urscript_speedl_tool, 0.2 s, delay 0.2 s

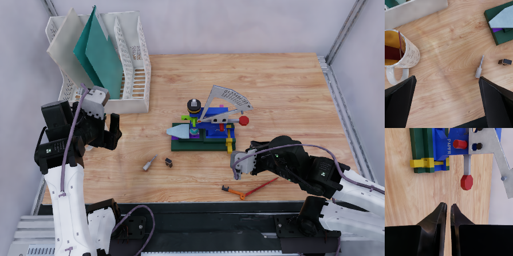R 177 745 401, -55 54 64, 1 -76 65, 5. L -256 680 426, 25 57 78, 94 4 -33, 76. Camera 920, -1 85 53, 100 1 0

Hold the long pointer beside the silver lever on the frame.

speedl(in_tool([-0.013, -0.063, -0.030, 0.34, -0.36, 1.36]), a=5) # right
rq_move(133) # right
speedl(in_tool([0.000, 0.000, 0.000, 0.00, 0.00, 0.00]), a=5) # left
rq_move(24) # left
